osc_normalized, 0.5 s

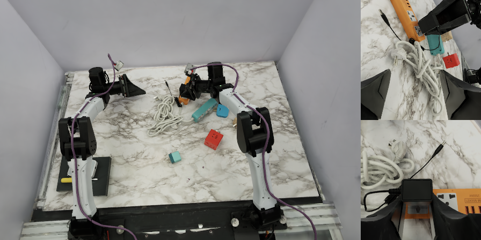R 571 -61 67, 36 85 -38, 92 -39 0, 35. L 569 135 90, 24 -96 -11, -55 -23 80, 75. Camera -3 -21 889, 45 -1 -89, -6 -100 -1

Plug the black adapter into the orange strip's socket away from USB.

[-0.001, -0.007, -0.052, -0.001, 0.003, 0.003, 1.00, 0.000, 0.000, 0.000, 0.000, 0.000, 0.000, -0.67]
